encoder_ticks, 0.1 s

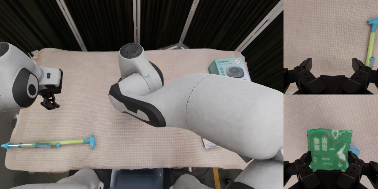R joints -3 9 37 -132 -6 138 12, 429 44 149, -3 1 -100, -33 -94 0, 74. L joints 4 -20 15 -153 7 133 50, 372 379 200, -1 0 -100, -99 -16 1, 85. Camera 150 -5 853, 37 1 -93, 6 -100 1
2014,2155,2466,551,1980,3616,2189,74,2099,1822,2215,305,2125,3566,2613,85

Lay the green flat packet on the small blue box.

2026,1999,2505,379,2100,3676,2157,60,2099,1822,2215,305,2125,3566,2613,85
